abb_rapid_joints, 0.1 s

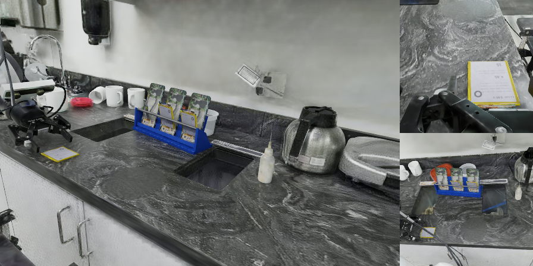R joints 54 35 -1 -114 -34 90 -20, 348 206 24, 2 -91 -41, -100 -2 -2, 88. Camera 13 -468 324, 80 49 -34, 55 -83 7
MoveAbsJ [53.7,34.9,-0.8,-113.7,-34.5,89.5,-19.7], vmax, fine, tool0;
g_MoveTo 87.8;

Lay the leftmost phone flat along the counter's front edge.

MoveAbsJ [54.9,29.3,0.7,-109.9,-32.8,80.7,-23.9], vmax, fine, tool0;
